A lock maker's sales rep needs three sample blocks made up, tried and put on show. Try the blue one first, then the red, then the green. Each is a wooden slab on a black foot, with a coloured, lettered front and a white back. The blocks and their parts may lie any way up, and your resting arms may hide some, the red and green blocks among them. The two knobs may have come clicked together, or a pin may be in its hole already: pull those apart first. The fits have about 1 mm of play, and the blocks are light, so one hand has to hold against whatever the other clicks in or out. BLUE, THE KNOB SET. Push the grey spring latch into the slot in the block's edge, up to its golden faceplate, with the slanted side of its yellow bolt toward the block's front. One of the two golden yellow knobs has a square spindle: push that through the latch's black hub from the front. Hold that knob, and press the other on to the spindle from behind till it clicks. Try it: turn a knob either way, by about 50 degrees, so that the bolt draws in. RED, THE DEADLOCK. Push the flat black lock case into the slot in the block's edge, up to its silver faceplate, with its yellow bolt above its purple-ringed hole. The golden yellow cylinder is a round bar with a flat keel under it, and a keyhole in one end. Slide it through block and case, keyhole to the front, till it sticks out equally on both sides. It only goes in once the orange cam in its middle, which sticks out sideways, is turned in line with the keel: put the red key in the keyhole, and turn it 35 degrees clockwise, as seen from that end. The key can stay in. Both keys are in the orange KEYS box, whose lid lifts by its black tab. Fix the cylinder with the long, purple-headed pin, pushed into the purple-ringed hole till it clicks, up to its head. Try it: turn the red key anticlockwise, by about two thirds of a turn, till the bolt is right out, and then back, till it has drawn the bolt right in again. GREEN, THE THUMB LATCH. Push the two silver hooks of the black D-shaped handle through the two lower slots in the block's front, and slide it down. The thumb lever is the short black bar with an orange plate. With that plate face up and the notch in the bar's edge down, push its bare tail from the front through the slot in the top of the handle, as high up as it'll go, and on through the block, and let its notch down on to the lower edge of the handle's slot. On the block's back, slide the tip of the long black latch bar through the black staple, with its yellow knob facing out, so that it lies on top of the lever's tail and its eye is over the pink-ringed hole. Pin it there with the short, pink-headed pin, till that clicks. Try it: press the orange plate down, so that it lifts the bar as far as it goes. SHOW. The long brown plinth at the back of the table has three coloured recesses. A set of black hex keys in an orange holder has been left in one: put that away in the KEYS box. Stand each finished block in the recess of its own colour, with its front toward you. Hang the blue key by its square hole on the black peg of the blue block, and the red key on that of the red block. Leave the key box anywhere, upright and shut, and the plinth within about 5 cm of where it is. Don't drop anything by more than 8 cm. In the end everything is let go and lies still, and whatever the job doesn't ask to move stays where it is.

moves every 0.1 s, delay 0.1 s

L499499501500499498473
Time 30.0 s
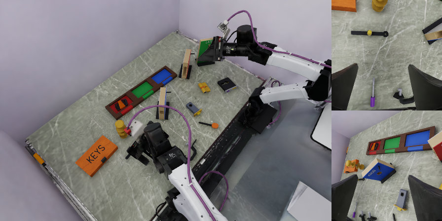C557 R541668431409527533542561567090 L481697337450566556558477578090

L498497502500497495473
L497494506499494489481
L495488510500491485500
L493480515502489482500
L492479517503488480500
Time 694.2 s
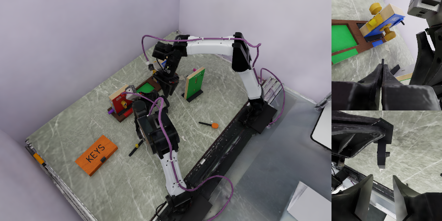C557 R502704402466587464551549571036 L486706412509505599563423498004

R501511494499502497500
R501510494
R501509495
R501510495
R501508495
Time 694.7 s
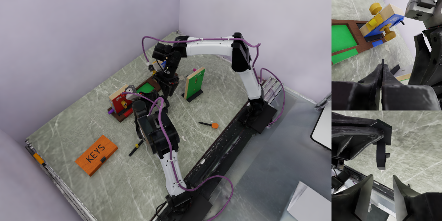C557 R502705401466587464553549569036 L486706412509505599563423498004

R501506497
R500504500
R500502502
R500501502
R500500502
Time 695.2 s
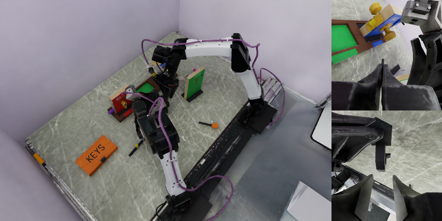C557 R502707400468587464554549569036 L486706412509505599563423498004

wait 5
R500502500500500500493
R500505498501500499493
R499510495501500499495
R498513492
R498514491501500498500
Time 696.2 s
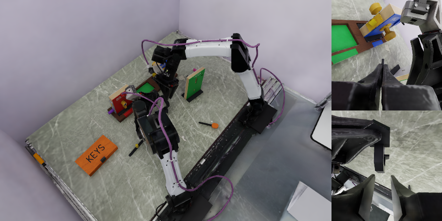C557 R502708400468588465554548569029 L486706412509505599563423498004

R497512491
R497510493
R497509493501500500500
R498507495
R498506494
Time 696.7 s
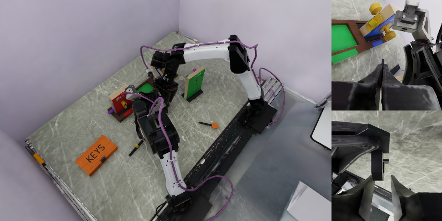C557 R502712398469589465555546570029 L486706412509505599563423498004

R498506495501500499500
R499505495
R499504496
R499502496
R499500497
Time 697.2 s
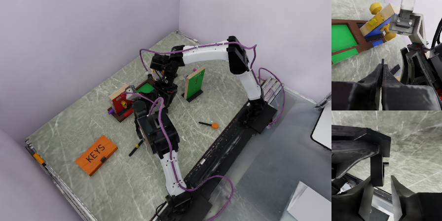C557 R501714397471589466556545570029 L486706412509505599563423498004

R499500498
R499500497
R499500497
R499500498
hold
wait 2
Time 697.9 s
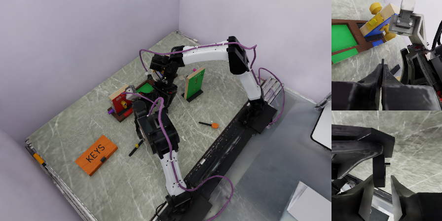C557 R501714396470589466555545570029 L486706412509505599563423498004

hold
R500500500500500500471
R500500500500500500471
R500500500500500500482
R500500500500500500489
R500500500500500500489
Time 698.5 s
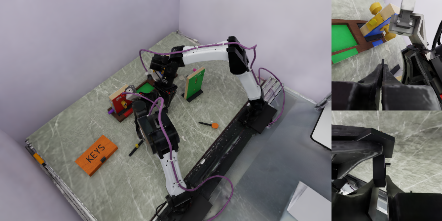C557 R501714396470589466555545570013 L486706412509505599563423498004

R500500500500500500489
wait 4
L500500500500501500517
L500500500500501500517
L500500500500500500515
hold
hold
hold
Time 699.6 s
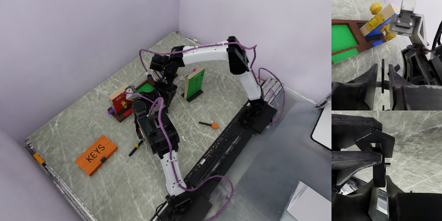C557 R501714396470589466555545570013 L486706412509505599563423498020

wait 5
L499499496
L498498491
L497497488
L496494487
L497488489
L497486489503501501500
L496486489503501501500
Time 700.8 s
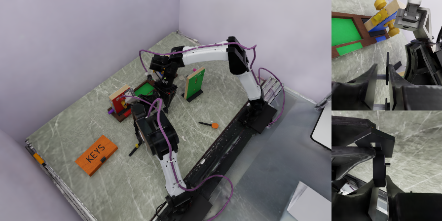C557 R501714396470589466555545570013 L485709408509508599562422501020

L497486489503501501500
L497486492503501502500
L498487495503500502500
L499487497503500502500
L501488498503501502500
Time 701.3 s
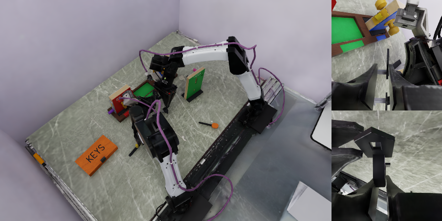C557 R501714396470589466555545570013 L484708406509508599562421501020

L501487499503501502500
L501487499503501502500
L501488499503501502500
L500492499
L500498499
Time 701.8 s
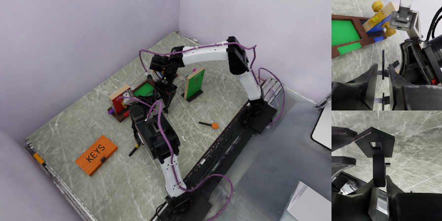C557 R501714396470589466555545570013 L484705405509506599563422499020

hold
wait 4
R500497504501501501490
R500495509501502502490
R498489517502502505490
R497482524504503508490
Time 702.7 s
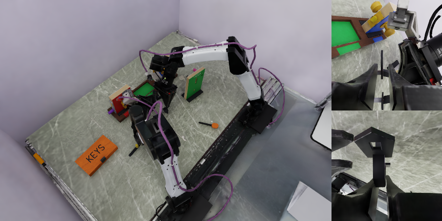C557 R501715396471590467556544570013 L484705405510505599563422498020

R495474532505504512490
R494466535507503515490
R493460535508502517490
R492459535509502518490
R494461535510501518490
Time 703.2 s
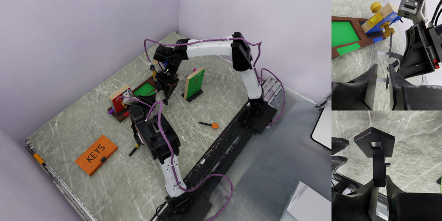C557 R501709407462588473557546568013 L484704405510505599563422498020

R496464536511501517490
R498464538512501517490 L504502502500501501524
R500464540513501517490 L509502504500503503524
R503463542516501516490 L515503507502507508517
R505462544518501516490 L521504509503511511500
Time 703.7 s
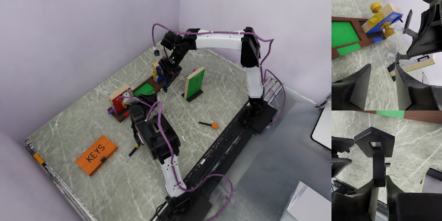C557 R502700420449584483554547570013 L484704405510505599564423497043

R503468534515499514490 L520504509502511510500
R505469534516499514490 L522504512503513512500
R506469536517500513490 L523501514505514515500
R505473530515500511490 L519500513505512513500
R503472528514500511490 L524503513505513514500
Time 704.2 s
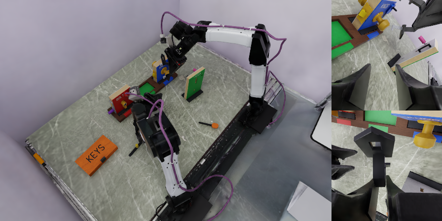C557 R506693432440580496551542575013 L491705407522504597573433486044

R501473523513499511490 L526504513506515515500
R499479516511498509490 L529504514507517517500
R497482512509499508490 L531504514508518518500
R495484509507498507490 L532504512509518518500
R495485507506499506490 L532505512510518518500
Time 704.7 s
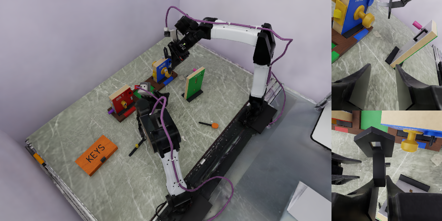C557 R508689438437577503550538578013 L500706411538502592580449468044

R495485506505499506490 L532507511510518518500
R495485506505499506490 L532507510511518518500
R496485505505499506490 L531506509511518517500
R497487504504499505490 L530506508511518516500
R498492503502500503490 L522505507508513511500
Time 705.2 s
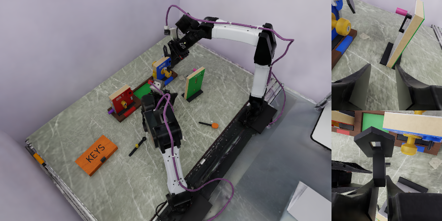C557 R507687439434575505548537580013 L512707414557499582579473445044

R499499502 L520507505507512510500
R500504501 L519507505505511508500
R500505500 L518506506505510508500
R500505499 L518506506505509507500
R500505499 L516507504503508505500
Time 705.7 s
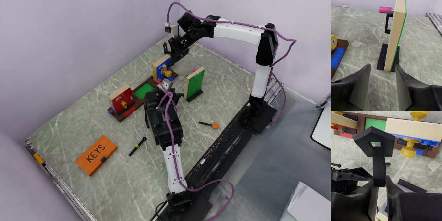C557 R507684439432573506547537580013 L518707415567498574574490433044

R500505499 L515508504502508505500
R500505499 L513507504502507504500
R500504499 L513506505502507504500
R500504499 L512507505501506503500
R500504499 L510507504500505502500
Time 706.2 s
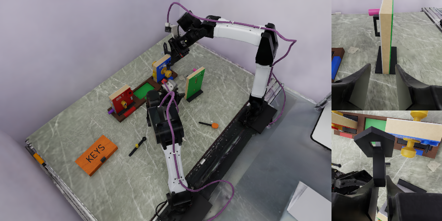C557 R507684439432573506547537580013 L522707415573498569569500427044

R500504499 L507507504498503500500
R500504499 L505507504497502499500
R500504499 L505506504497502499500
R500504499 L504506504497502499500
R500504499 L504504504497502499500
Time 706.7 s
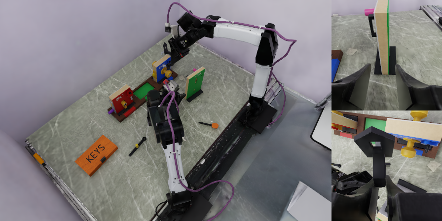C557 R507684439432573506547537580013 L523708415574498567567502426044

R500503499 L504505503497501499500
L503505501497501499500
L502504500
L500502500
hold
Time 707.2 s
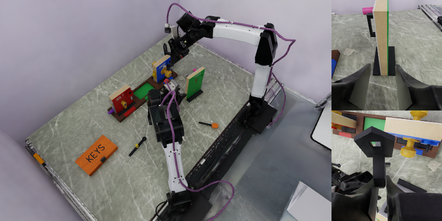C557 R507685440432573506547537580013 L524709416575499566566500425044

hold
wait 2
L502499503500500500492
L505500505500500500492
L512503511500500500494
L519507515
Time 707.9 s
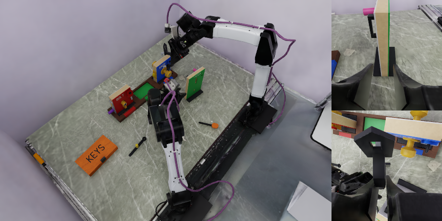C557 R507685439432573506547537580013 L525708417576499565565501424036

L522510518
L519509518
L513507517498497500500
L506504513499496500500
L504504511499496500500
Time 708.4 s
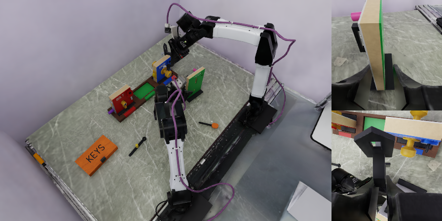C557 R507685439433574506547537580013 L534711421578499563563500422036

L504505510499496500500
L505505510499497500500
L505505510499497500500
L503504508499497500500
L502503508499497500500
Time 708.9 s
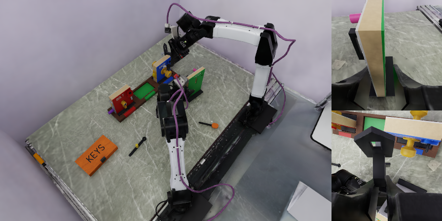C557 R507685439433574506547537580013 L536712424577500563563500423036

L502503507499497500500
L502503507
L502503506
L501503505
L499502504
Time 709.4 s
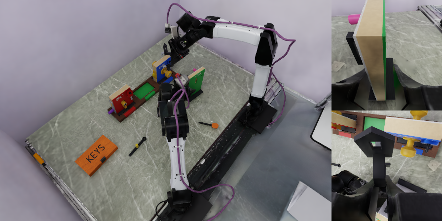C557 R507685439433574506547537580013 L538712425577500563563499423036

L498502504
L498501504
L499501503
L499501502
hold
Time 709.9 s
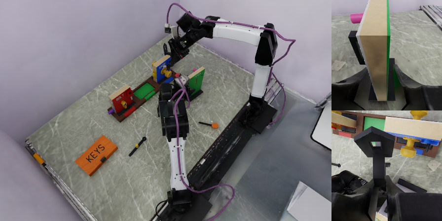C557 R507685439433574506547537580013 L537713426576500565565499424036

hold
hold
L501499500501500500464
L501500500501500500464
L501499500501500500478
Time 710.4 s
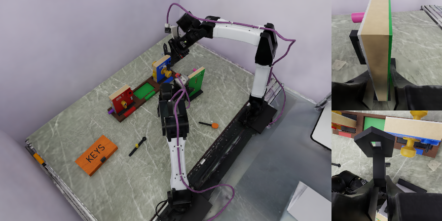C557 R507685439433574506547537580013 L537713427575501566566499425021

L501500499501501500481
L501500499501501500481
L501500499501501500481
hold
hold
hold
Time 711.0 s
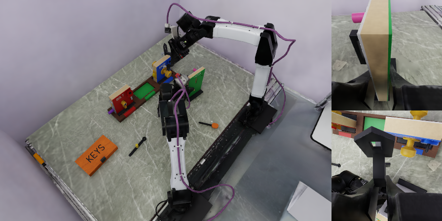C557 R507685439433574506547537580013 L537713427575500566566499425020

hold
L500496500
L500494500
L497482499
L495470499500499500490
L486461492499500501490
L476453485499501502490
L468455476501502504490
L459459469505502505490
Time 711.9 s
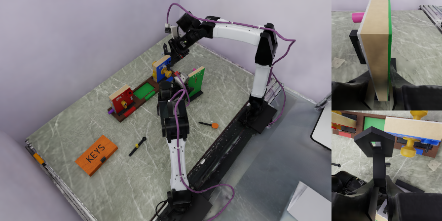C557 R507685439433574506547537580013 L535711425576504565565494424020

L459466467506503506490
L465473463506505505490
L470475460506506505490
L473474457507507504490
L471473458507506503490
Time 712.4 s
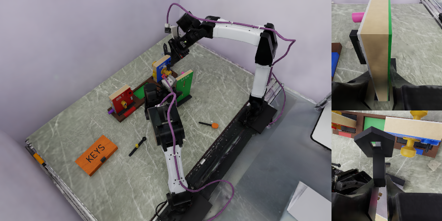C557 R507685439433574506547537580013 L520708415575508566566494425020

L469472460507505502490
L472479477505499500490
L477486493502495498490
L485491512500490494490
L488496526498486491490
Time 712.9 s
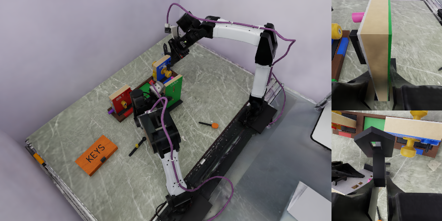C557 R507685439433574506547537580013 L507706407572507569569494428020

L486501533497482489490
L484499537498481488490
L484487532502483490490
L485486526502485492490
R505503503501501498490 L488485516502489494490
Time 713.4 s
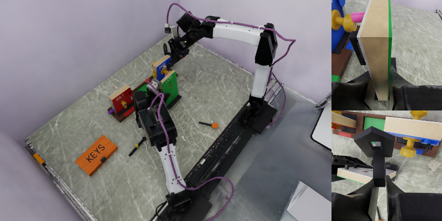C557 R507685439433574506547537580013 L504712416561504579578480441020

R510506506502503497490 L490485511503493497490
R522513512504506492490 L492485508503495499490
R533519516506510489490 L493486506504496500490
R533515516506509490490 L494486506504497501490
R538510517508510489490 L494486505505497501490
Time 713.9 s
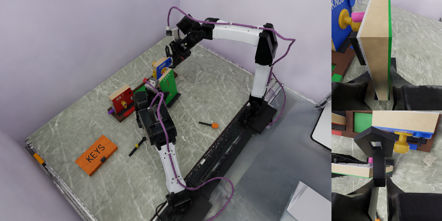C557 R512691442439579510554532578013 L503712418556503583581475446020

R540505518510510490490 L495486504505498502490
R541504517510510490490 L497486503505499502490
R546506517510510488490 L498488502504500502490
R548508518511510486490 L499489501504501502490
R548509517510510486490 L499490501503501501490
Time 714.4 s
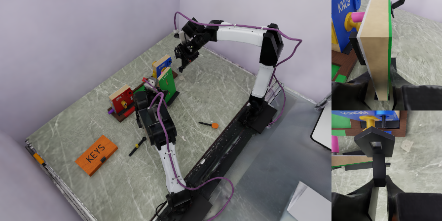C557 R524697447452585522566519572013 L502711420554502584582476449020

R551509515510510485490 L500492500
R553507515511510485490 L500494499
R552505514511509485490 L501496499
R553504512511508484490 L501496498
R554504512511508483490 L502496499
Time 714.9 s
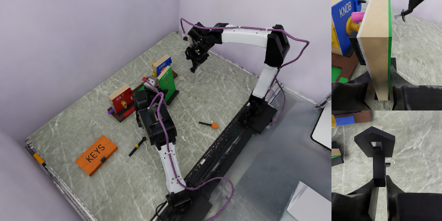C557 R540703451470589534576501565013 L501709420554501584582477448020

R554505511510508483490 L501497499
R557504510510508482490 L501497499
R558503509510508482490 L500497499
R554501507510507483490 L500497500
R540501502511504486490 L500497500
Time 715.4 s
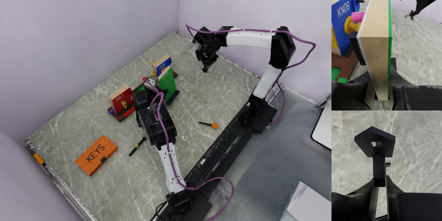C557 R557707454490590543580482557013 L502709420555501584582477447020

R526501497511501489490 L500497500
R502501491511497496490 L500497500
R481500488511493502490 L500498500
R468498488510492507490
R463497487509493511490
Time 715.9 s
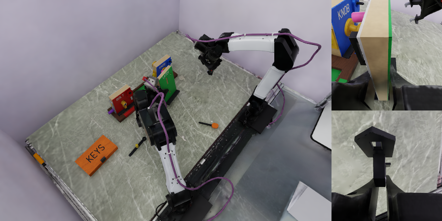C557 R560710450495587550576471558013 L502708420555501584582478447020

R462497486508494512490
R462498483507494513490
R461498480506493513490
R462498478505493514490
R463498478505493513490
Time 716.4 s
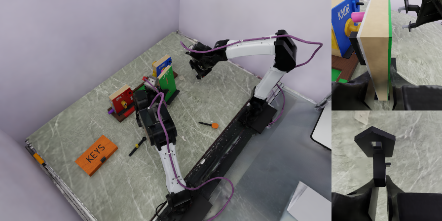C557 R545710442477582552571478567013 L502708420555501584582478447020

R464498475504493514490
R464498473503493514490
R472499479502495511490
R473498478501495511490
R473498475501495512490
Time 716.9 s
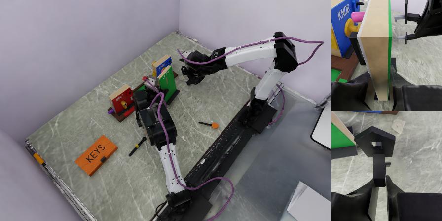C557 R532710431460577550565486574013 L502708420555501584582478447020

R472500469500493512490
R474500467499493511490
R478499475499495509490
R482499480499496508490
R485501483499497507490
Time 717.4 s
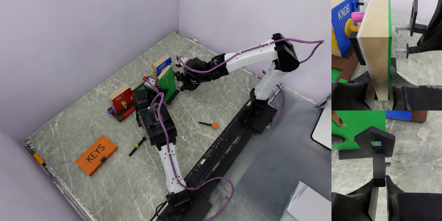C557 R524709420447572545559493580013 L502708420555501584582478447020

R488502484499497506490
R490503485499497505490
R491503487499498504490
R493503490499499504490
R493503491499499503490
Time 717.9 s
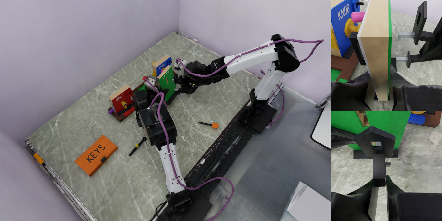C557 R520708415441569542556498583013 L502708420555501584582478447020

R494503491499499503490
R494503490500498503490
R494503490500498503490
R496503493
R497503496
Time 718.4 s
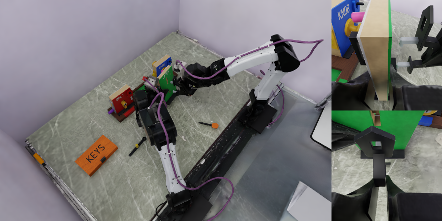C557 R519708412438568540554500584013 L502708420555501584582478447020

R498503498
R498504498
R499504498
R499504498
R499504498
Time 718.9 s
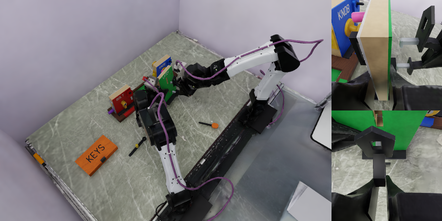C557 R518708412437567540554500584013 L502708420555501584582478447020

R499502499
hold
hold
hold
hold
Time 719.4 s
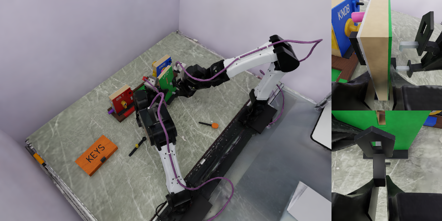C557 R518709411437567540554501584013 L502708420555501584582478447020

hold
R500500504
R499501506501501499490
R497502507502501498490
R496503508502501498490
R495501508503501499490
R494496508
R494492508
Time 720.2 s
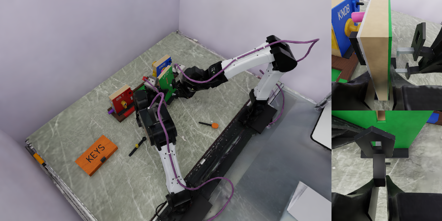C557 R518712411439569540554499584013 L502708420555501584582478447020

R494492507
R495492507
R495492507
R496493507
R496493506
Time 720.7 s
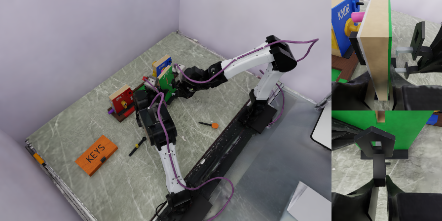C557 R517712412439568540554498584013 L502708420555501584582478447020

R495493504
R496494502
R498497500
R500500500
hold
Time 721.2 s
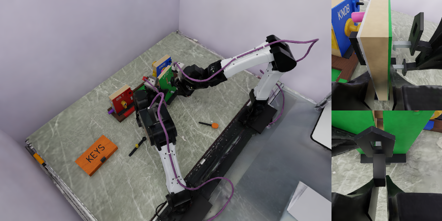C557 R516710413438566542554498584013 L502708420555501584582478447020

hold
R500501500499500499506
hold
R499501500
R499501500
R499501500
R498502501
